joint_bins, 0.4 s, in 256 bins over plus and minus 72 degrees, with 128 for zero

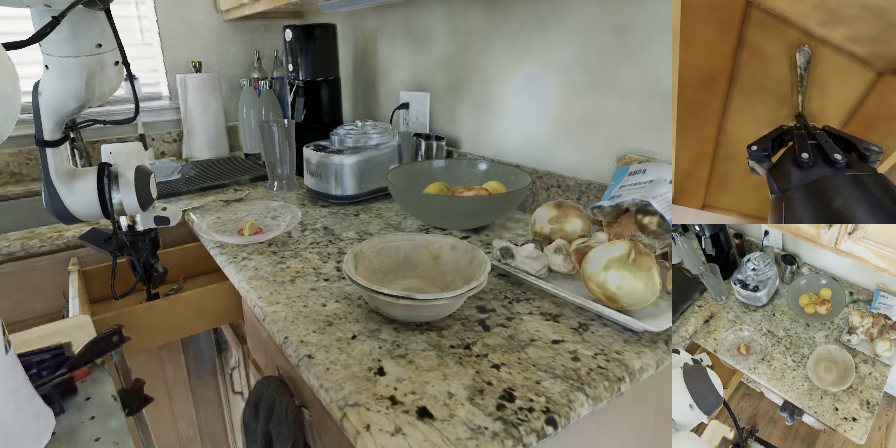R joints 56 51 4 -112 -13 163 55, 265 502 -139, -1 -1 -100, -28 96 -1, 6. Camera 108 -485 360, 52 78 -36, 82 -57 -5

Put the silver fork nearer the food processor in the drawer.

128 128 128 128 128 128 128 0
